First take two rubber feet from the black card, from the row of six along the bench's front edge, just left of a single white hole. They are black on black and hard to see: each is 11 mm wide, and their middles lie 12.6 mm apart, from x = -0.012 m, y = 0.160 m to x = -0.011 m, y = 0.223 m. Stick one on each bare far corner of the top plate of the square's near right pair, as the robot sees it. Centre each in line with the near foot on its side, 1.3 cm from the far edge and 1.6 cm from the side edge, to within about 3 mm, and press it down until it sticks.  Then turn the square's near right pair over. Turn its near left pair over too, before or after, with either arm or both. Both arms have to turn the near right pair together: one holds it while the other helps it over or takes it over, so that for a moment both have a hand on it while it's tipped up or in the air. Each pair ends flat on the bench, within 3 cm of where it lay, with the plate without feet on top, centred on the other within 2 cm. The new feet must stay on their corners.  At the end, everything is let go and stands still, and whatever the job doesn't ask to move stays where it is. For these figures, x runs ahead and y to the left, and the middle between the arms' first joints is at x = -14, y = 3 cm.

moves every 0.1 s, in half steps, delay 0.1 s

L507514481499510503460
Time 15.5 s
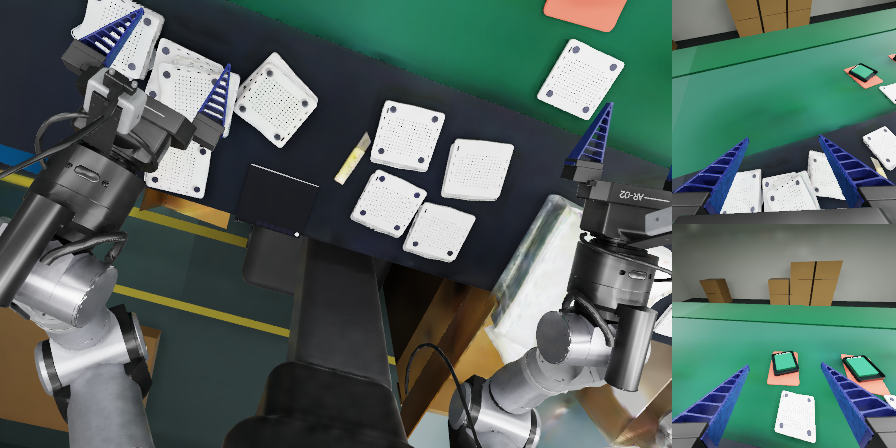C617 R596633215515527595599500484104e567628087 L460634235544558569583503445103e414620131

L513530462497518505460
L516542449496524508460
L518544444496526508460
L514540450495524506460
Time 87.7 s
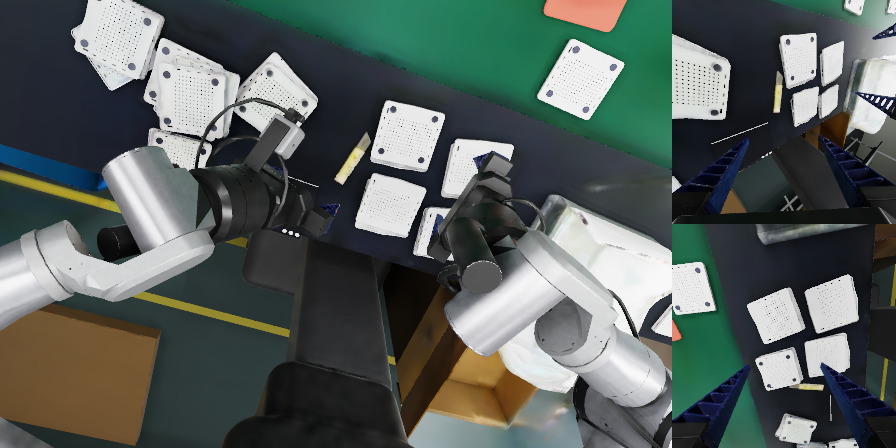C617 R549661177514599493456500410103e589589136 L493661178550584479578446468103e406568174

done
